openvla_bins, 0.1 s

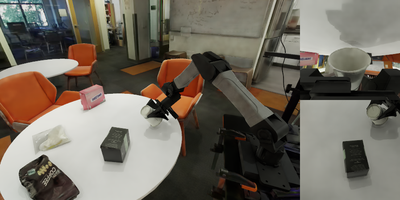R -18 64 833, -77 64 0, 39 47 -80, 68. Camera 573, -3 -87 -49

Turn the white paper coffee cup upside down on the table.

128 128 127 128 128 128 227
